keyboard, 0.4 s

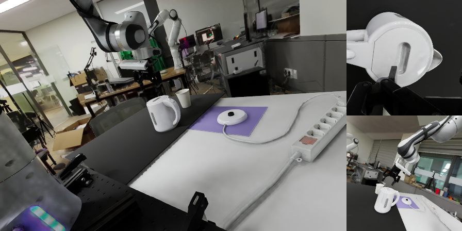R -177 168 850, -18 97 19, -85 -25 47, 88. Camera 391, -11 36 93, 95 30 0

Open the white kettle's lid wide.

> a8 f1 w7 k2 e6 j1
